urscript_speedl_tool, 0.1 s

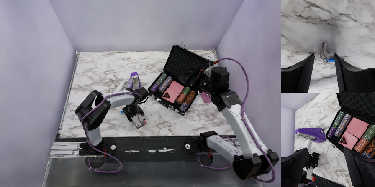R 243 672 464, -37 44 82, 79 62 2, 84. L -64 925 389, -1 100 -8, -85 -5 -53, 46. Camera 941, 0 87 50, 100 0 0

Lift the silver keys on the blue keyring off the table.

speedl(in_tool([0.000, 0.000, 0.000, 0.00, 0.00, 0.00]), a=5) # right
rq_move(0) # right
speedl(in_tool([0.001, 0.002, -0.010, 0.01, -0.01, 0.03]), a=5) # left
rq_move(117) # left
